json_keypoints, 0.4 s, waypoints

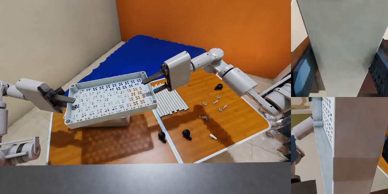R 418 -15 292, -35 90 -26, 9 -24 -97, 74. L 350 272 279, -24 -97 -1, 1 -1 100, 34. Base. Camera 61 0 668, 63 -1 -77, -1 -100 0
{"right": {"points": [460.5, -122.5, 323.3, 414.0, -3.2, 337.5, 422.4, -26.0, 246.9]}, "left": {"points": [378.8, 388.8, 280.4, 350.0, 271.9, 306.3, 349.7, 272.7, 251.8]}, "base": [0.0, 0.0, 0.000]}

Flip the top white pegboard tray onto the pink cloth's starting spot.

{"right": {"points": [451.5, -115.9, 351.4, 412.0, 4.9, 329.6, 428.2, -41.2, 248.9]}, "left": {"points": [378.8, 388.8, 280.5, 350.0, 272.2, 289.1, 349.8, 272.4, 269.1]}}
